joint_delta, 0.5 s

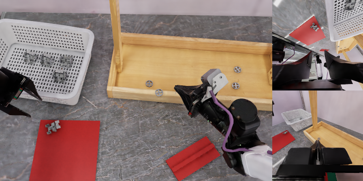R joints 19 84 25 58 -23 -1, 353 -109 160, 74 68 -1, 68 -74 0, 0. L joints 9 94 87 -82 13 -55, 283 283 176, 4 -22 -98, 89 -43 13, 45. Camera -23 -3 841, 47 2 -88, 3 -100 0

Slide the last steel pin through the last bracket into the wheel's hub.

R500500500500500500499 L473467488477417198501
